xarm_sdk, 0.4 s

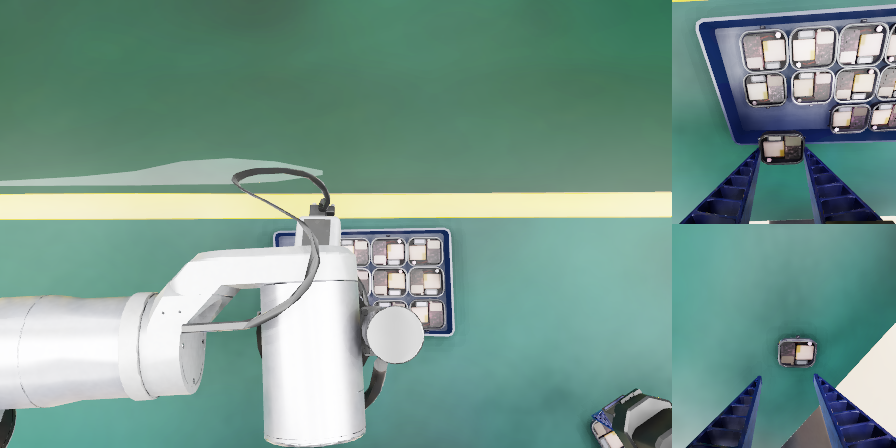R 134 -302 49, 0 0 -100, -85 -53 0, 54. L 254 26 55, 0 0 -100, -2 -100 0, 44. Camera 300 5 709, 11 1 -99, 0 -100 -1
right.set_servo_cartesian([133.9, -301.7, 48.6, -179.9, 0.2, -57.8])
right.set_gripper_position(443)
left.set_servo_cartesian([254.5, 26.3, 55.1, 179.9, 0.1, -1.1])
left.set_gripper_position(359)

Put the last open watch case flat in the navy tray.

right.set_servo_cartesian([128.0, -315.3, 47.3, -179.9, -0.1, -60.8])
right.set_gripper_position(451)
left.set_servo_cartesian([263.8, 8.3, 53.4, 180.0, 0.1, -0.7])
left.set_gripper_position(260)
